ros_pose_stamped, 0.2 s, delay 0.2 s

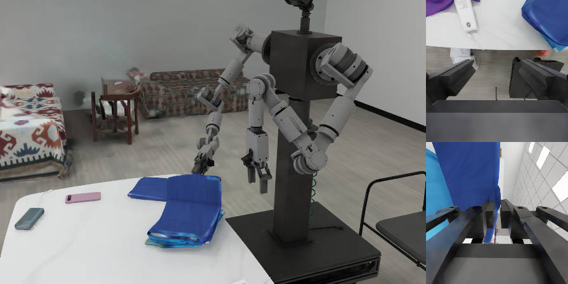R 487 100 203, 57 82 -5, 3 3 100, 9. L 385 485 297, -5 2 -100, 1 -100 -2, 74. Camera 982 1677 946, -32 -88 -34, -94 34 0
right_pose: {position: {x: 0.4871, y: 0.1000, z: 0.2033}, orientation: {x: 0.220, y: 0.689, z: 0.659, w: 0.206}}
right_gripper: {position: 0.0087}
left_pose: {position: {x: 0.3854, y: 0.4846, z: 0.2975}, orientation: {x: -1.000, y: -0.005, z: 0.023, w: 0.012}}
left_gripper: {position: 0.0742}

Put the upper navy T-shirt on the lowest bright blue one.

right_pose: {position: {x: 0.4502, y: 0.0455, z: 0.1281}, orientation: {x: 0.237, y: 0.735, z: 0.607, w: 0.189}}
right_gripper: {position: 0.0000}
left_pose: {position: {x: 0.3839, y: 0.4835, z: 0.2959}, orientation: {x: -1.000, y: -0.005, z: 0.024, w: 0.011}}
